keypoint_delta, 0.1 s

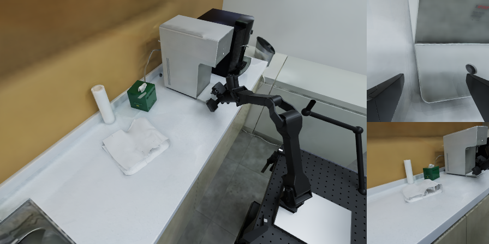R 162 704 828, -53 56 63, 66 -19 73, 69. Camera 760, 0 74 67, 100 0 0

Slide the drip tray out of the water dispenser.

R492510508497501499504500504
